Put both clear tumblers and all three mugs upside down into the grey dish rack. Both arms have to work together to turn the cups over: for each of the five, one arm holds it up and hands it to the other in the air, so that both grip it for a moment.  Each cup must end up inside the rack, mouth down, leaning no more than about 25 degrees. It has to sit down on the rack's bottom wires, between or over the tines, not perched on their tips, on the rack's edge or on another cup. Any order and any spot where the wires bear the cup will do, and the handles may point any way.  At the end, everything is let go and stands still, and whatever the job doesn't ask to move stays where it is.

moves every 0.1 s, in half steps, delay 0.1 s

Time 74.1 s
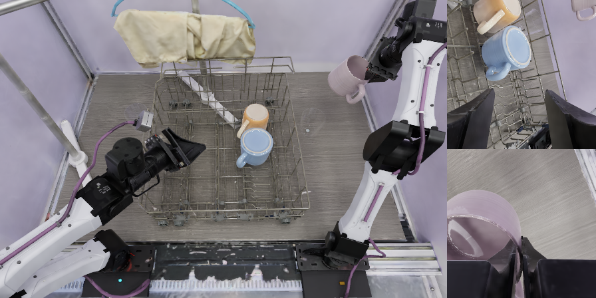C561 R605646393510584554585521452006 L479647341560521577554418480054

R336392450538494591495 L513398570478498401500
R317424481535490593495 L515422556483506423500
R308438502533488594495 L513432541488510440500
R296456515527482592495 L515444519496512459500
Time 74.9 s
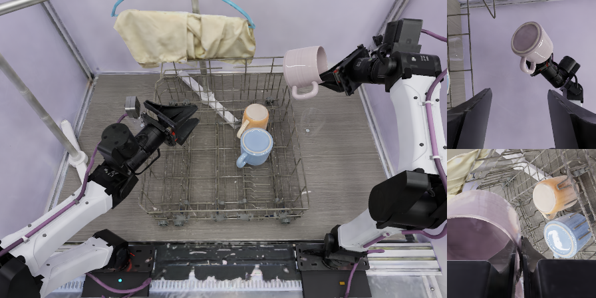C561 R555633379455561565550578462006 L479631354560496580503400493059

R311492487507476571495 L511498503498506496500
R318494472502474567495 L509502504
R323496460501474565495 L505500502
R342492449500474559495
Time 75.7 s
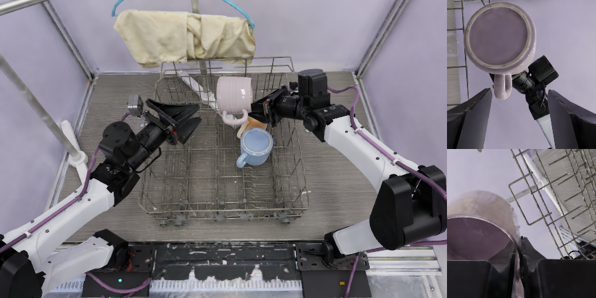C561 R507647367423542547519587454006 L480631354562495578501400494059

R475450488514492526495
R485456492515492519495
R485462490513490516495
R486466487512490514495
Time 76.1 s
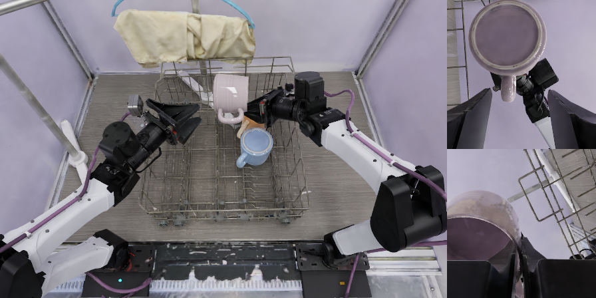C561 R505645367421537548514588454006 L480631354562495578501400494059

R486468487512490514495
R487470489514490513495
R489474492512492509495
R492478498511496508495
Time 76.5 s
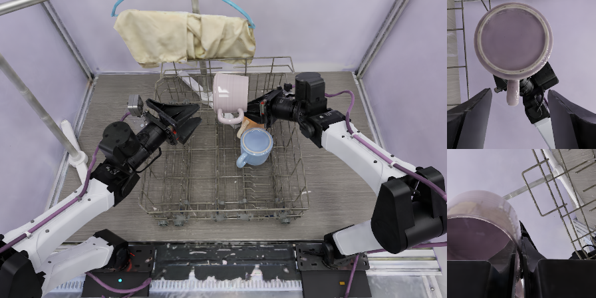C561 R504643365418534546511589456006 L480631354562495578501400494059

R496486502509498504495
R499492503505500502495
R500500504
R502504504
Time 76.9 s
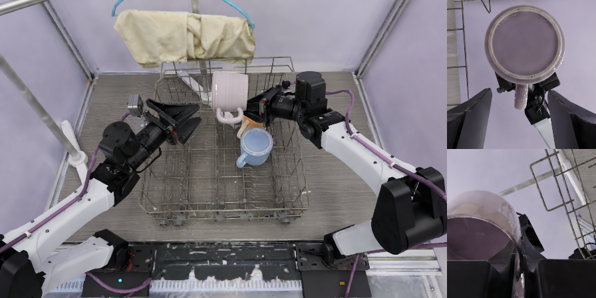C561 R503640364416529546510591460006 L480631354562495578501400494059

R502504504
R502504504
R502504504
R502504504
R502504504
R502504504
R502504504
R502504504
R502504504 L509500500501502502500
R502502504 L519498501502502504500
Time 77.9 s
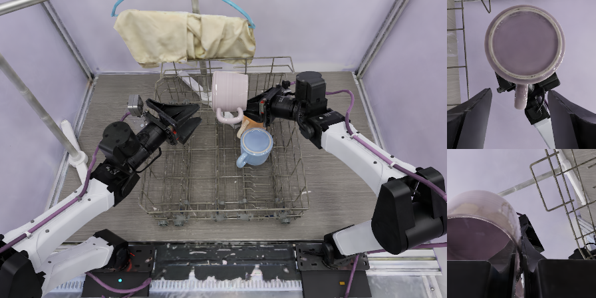C561 R503641364416529546510591460006 L480631354562495578501400494059

L542496502506506506500
L562496500508508507500
L581496502508508507500
L587492505510504506500
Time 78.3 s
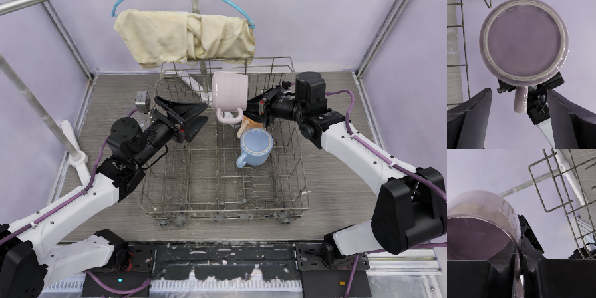C561 R503641365416530546510591459006 L487631355565497576504400493059

L575486509511500503500
L563484511511496499500
L538486511508494498500
L524488510507494496500
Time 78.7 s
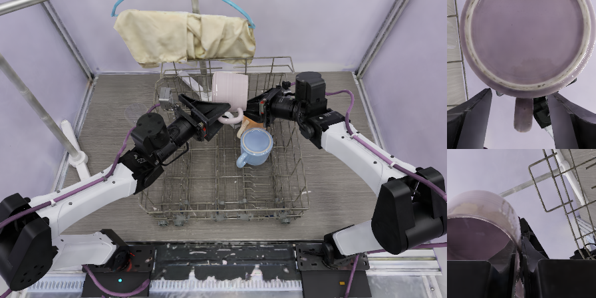C561 R503641365416530546510591459006 L499632356568498573507401491059

L510486506505496497500
L505484502505496497500
L504486500505498497489
L504490498505498497489
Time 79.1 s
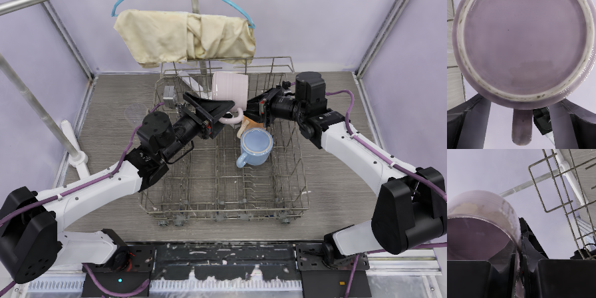C561 R503641365416530546510591459006 L501631357567497574507401490058

L504494495504500498491
L504498498
L504500498
hold
